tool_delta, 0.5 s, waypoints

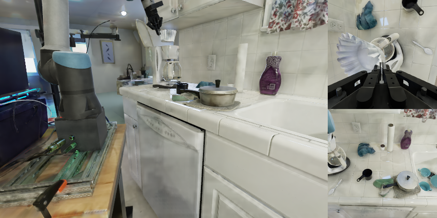R -31 -202 1178, 33 91 24, -73 41 -55, 3. Camera 184, -1 28 96, 100 2 0

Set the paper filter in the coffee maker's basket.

R462460523495501499497
